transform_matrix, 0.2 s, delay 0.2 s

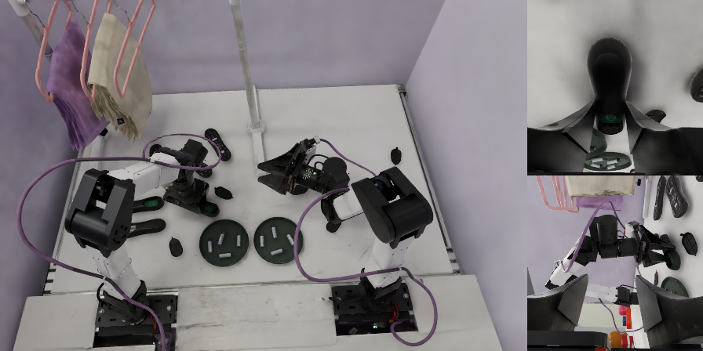R 309 -39 171, 46 89 2, 2 1 -100, 65. L 297 159 15, 9 11 -99, 91 -41 4, 41. Camera -166 -26 967, 50 -1 -86, -5 -100 -1
right matrix: 0.887 0.024 0.461 0.309 -0.461 0.008 0.887 -0.039 0.018 -1.000 0.018 0.171; gripper: 0.065
left matrix: 0.401 0.911 0.092 0.297 0.906 -0.409 0.110 0.159 0.138 0.040 -0.990 0.015; gripper: 0.041

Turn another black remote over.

right gripper: 0.066
left matrix: 0.398 0.915 0.065 0.293 0.904 -0.403 0.142 0.163 0.156 0.002 -0.988 0.011; gripper: 0.026
